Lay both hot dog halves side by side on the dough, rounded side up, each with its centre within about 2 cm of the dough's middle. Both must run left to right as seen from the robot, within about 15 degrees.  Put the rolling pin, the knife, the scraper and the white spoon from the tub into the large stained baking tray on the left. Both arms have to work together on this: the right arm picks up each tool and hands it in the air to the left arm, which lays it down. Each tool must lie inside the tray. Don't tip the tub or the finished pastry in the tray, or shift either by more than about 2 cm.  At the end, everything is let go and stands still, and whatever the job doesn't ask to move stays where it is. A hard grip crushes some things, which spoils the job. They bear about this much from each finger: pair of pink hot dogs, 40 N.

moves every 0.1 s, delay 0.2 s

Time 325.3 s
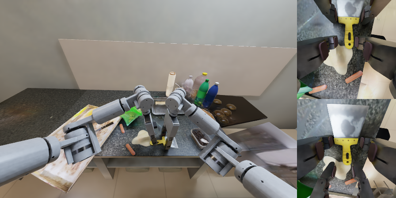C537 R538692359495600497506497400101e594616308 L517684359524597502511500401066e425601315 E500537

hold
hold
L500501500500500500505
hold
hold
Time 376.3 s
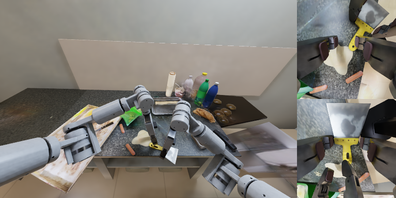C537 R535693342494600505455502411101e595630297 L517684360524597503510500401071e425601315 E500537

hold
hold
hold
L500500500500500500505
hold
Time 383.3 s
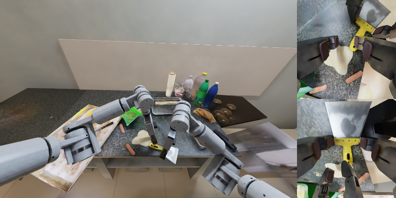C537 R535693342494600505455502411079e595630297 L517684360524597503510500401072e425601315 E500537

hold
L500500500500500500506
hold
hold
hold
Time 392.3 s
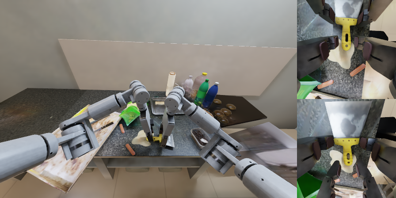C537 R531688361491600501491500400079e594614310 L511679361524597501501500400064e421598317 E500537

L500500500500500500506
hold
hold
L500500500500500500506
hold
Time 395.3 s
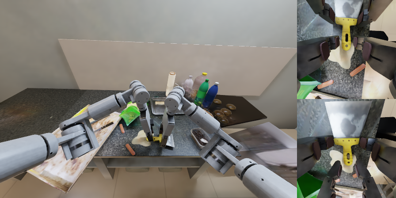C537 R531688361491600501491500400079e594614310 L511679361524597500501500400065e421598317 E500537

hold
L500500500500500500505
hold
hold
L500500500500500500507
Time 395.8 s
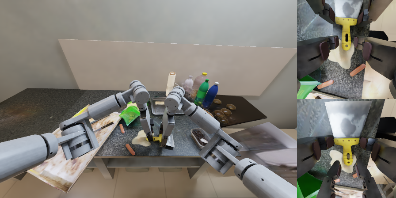C537 R531688361491600501491500400079e594614310 L511679361524597500501500400059e421598317 E500537

hold
hold
L500500500500500500505
hold
hold
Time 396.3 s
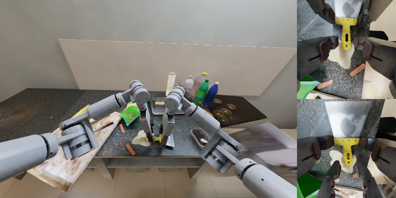C537 R531688361491600501491500400079e594614310 L511679361524597500501500400061e421598317 E500537

hold
hold
hold
hold
hold
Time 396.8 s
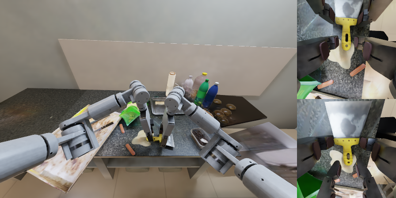C537 R531688361491600501491500400079e594614310 L511679361524597500501500400065e421598317 E500537

L500501500500500500505
hold
hold
L500500500500500500506
hold
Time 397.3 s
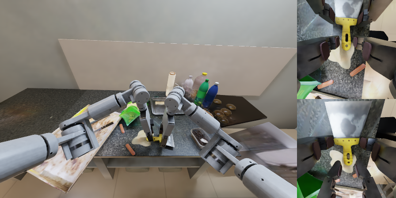C537 R531688361491600501491500400079e594614310 L511679361524597500501500400066e421598317 E500537

hold
L500500500500500500506
hold
hold
hold
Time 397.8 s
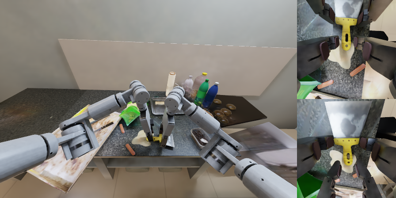C537 R531688361491600501491500400079e594614310 L511679361524597500501500400063e421598317 E500537

hold
hold
hold
hold
hold
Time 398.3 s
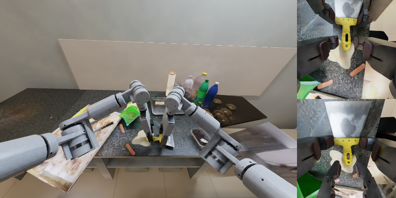C537 R531688361491600501491500400079e594614310 L511679361524597500501500400060e421598317 E500537

hold
hold
L500500500500500500505
hold
L506502500
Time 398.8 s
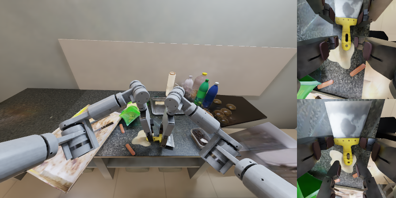C537 R531688361491600501491500400079e594614310 L511679361524597500501500400064e422598317 E500537

L512504500500500500506
L517507500
L520509501
L515509500500500501506
L508509500
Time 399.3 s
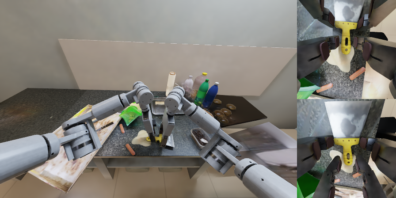C537 R531688361491600501491500400079e594614310 L518682361524597500501500400066e426597316 E500537

L504510500
L502510499500500500505
L501506499
L500502500
hold
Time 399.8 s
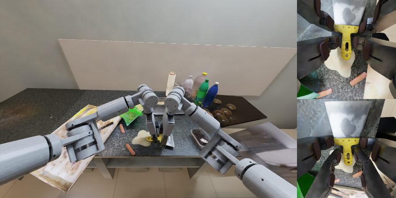C537 R531688361491600501491500400079e594614310 L520686361523597500501500400064e430596315 E500537

hold
L500500500500500500505
hold
hold
L500501500500500500505
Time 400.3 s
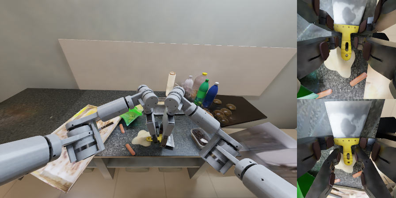C537 R531688361491600501491500400079e594614310 L520686361523597500501500400060e430596315 E500537

L500501500
hold
L500500500500500500506
hold
hold
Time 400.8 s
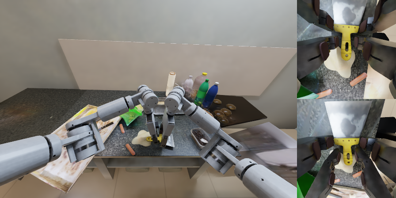C537 R531688361491600501491500400079e594614310 L520686361523597500502500400063e430596315 E500537

L500500500500500500506
hold
hold
L500500499500500500506
L500500500
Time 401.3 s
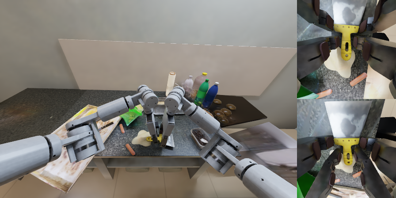C537 R531688361491600501491500400079e594614310 L520686361523597500502500400066e430596315 E500537

hold
L500501500500500500505
hold
hold
hold
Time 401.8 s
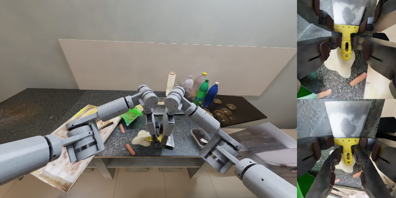C537 R531688361491600501491500400079e594614310 L520686361523597500501500400063e430596315 E500537

hold
L500500500500500500505
hold
hold
L500500500500500500505
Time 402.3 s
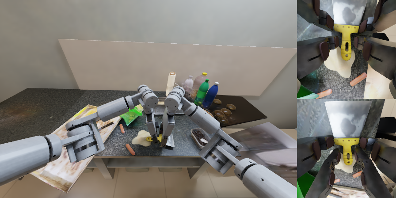C537 R531688361491600501491500400079e594614310 L520686361523597500501500400060e430596315 E500537

hold
hold
L500500500500500500507
hold
hold
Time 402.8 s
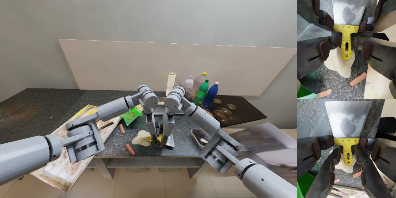C537 R531688361491600501491500400079e594614310 L520686361523597500501500400063e430596315 E500537

L500500500500500500505
hold
hold
L500500500500500500506
hold
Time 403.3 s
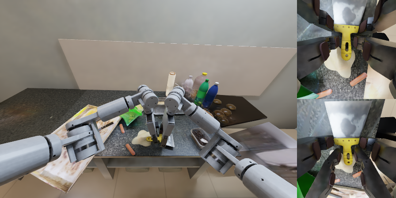C537 R531688361491600501491500400079e594614310 L520686361523597500501500400066e430596315 E500537

hold
L500501500500500500505
hold
hold
hold
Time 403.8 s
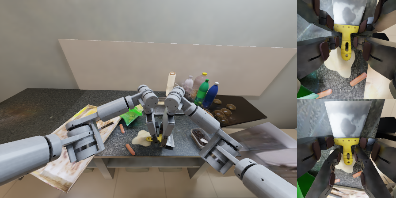C537 R531688361491600501491500400079e594614310 L520686361523597500501500400063e430596315 E500537

hold
hold
hold
hold
hold
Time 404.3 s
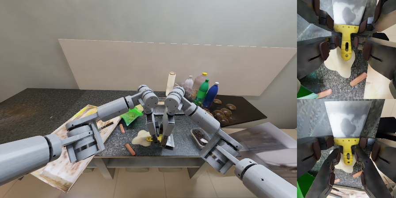C537 R531688361491600501491500400079e594614310 L520686361523597500501500400060e430596315 E500537

hold
hold
L500500500500500500506
hold
hold
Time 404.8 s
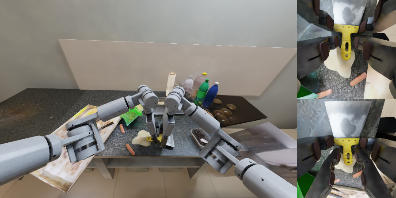C537 R531688361491600501491500400079e594614310 L520686361523597500501500400062e430596315 E500537

L500500500500500500506
hold
hold
L500500500500500500505
hold
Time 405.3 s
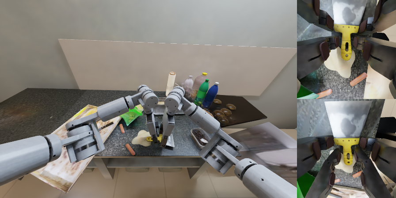C537 R531688361491600501491500400079e594614310 L520686361523597500501500400066e430596315 E500537

hold
hold
hold
L501500500500500500505
hold
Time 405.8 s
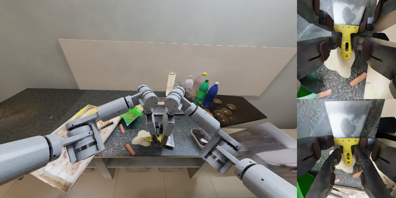C537 R531688361491600501491500400079e594614310 L520686361523597500501500400066e430596315 E500537

hold
L500501500500500500506
hold
hold
L500500500500500500505
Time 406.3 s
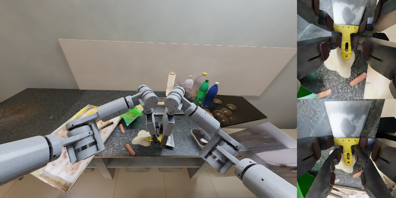C537 R531688361491600501491500400079e594614310 L520686361523597500501500400061e430596315 E500537

hold
hold
hold
hold
L500500500500500500505
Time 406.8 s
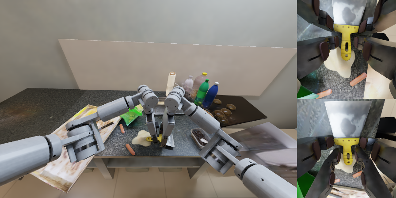C537 R531688361491600501491500400079e594614310 L520686361523597500501500400059e430596315 E500537

hold
hold
L500500500500500500507
hold
hold
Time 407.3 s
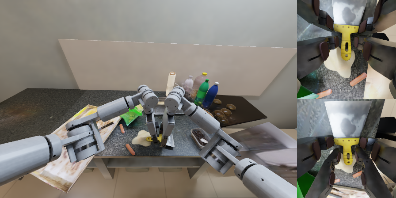C537 R531688361491600501491500400079e594614310 L520686361523597500501500400063e430596315 E500537

L500501500500500500505
hold
hold
L500500500500500500505
hold
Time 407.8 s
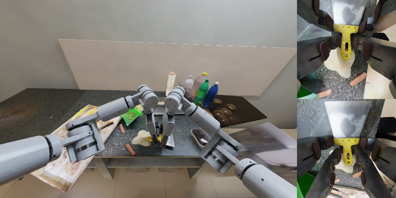C537 R531688361491600501491500400079e594614310 L520686361523597500501500400066e430596315 E500537

hold
hold
hold
hold
hold
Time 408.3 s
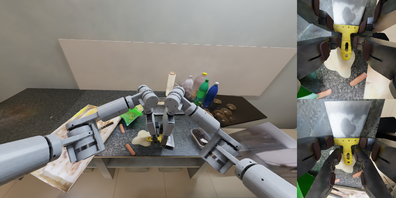C537 R531688361491600501491500400079e594614310 L520686361523597500501500400065e430596315 E500537

L500502500
L501503501500500500505
L501503500
L501502500
L500501500500500499506
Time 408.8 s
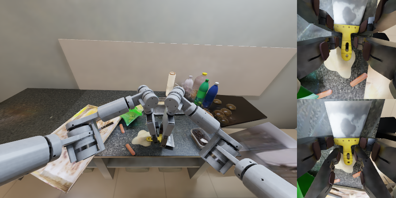C537 R531688361491600501491500400079e594614310 L520687361523597500501500400059e430596315 E500537

hold
hold
hold
hold
L500501500500500500506
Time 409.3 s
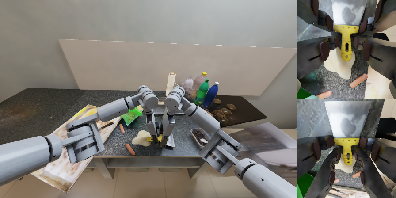C537 R531688361492600501491500400079e594614310 L521687361524597500501500400059e430597314 E500537

hold
hold
L500500500500500500506
hold
hold
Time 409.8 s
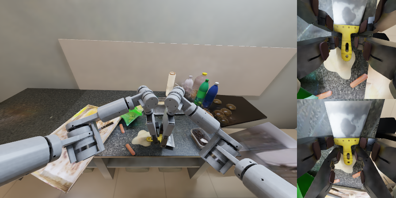C537 R531688361492600501491500400079e594614310 L521687361524597500501500400063e430597314 E500537

L500500500500500500505
hold
hold
L500501500500500500505
hold
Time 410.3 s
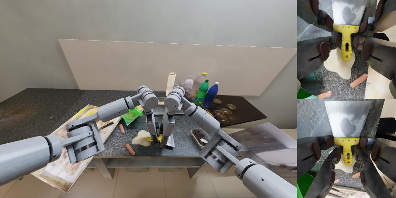C537 R531688361492600501491500400077e594614310 L521687361524597500501500400065e430597314 E500537

hold
hold
hold
L500500500500500500505
hold
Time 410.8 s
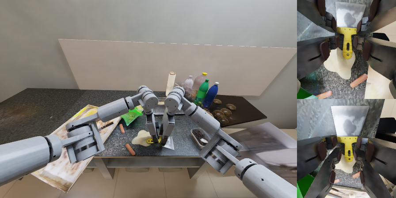C537 R531688361492600501491500400078e594614310 L521687361524597500501500400066e430597314 E500537

hold
L500500500500500500506
hold
hold
L500501500500500500505
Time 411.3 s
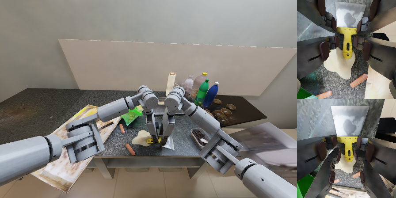C537 R531688361492600501491500400078e594614310 L521687361524597500501500400061e430597314 E500537

hold
hold
L500500500500500500505
hold
hold
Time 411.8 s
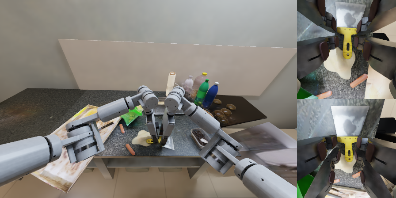C537 R531688361492600501491500400078e594614310 L521687361524597500501500400060e430597314 E500537

hold
hold
L500500500500500500505
hold
hold
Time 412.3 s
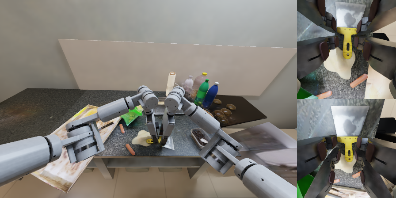C537 R531688361492600501491500400078e594614310 L521687361524597500501500400064e430597314 E500537

L500500500499500500506
hold
hold
L500500500500500500506
hold
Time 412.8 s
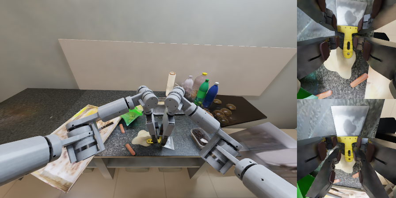C537 R531688361492600501491500400078e594614310 L520687361523597500501500400066e430597315 E500537

hold
L500501500500500500506
hold
hold
L500500500500500500505
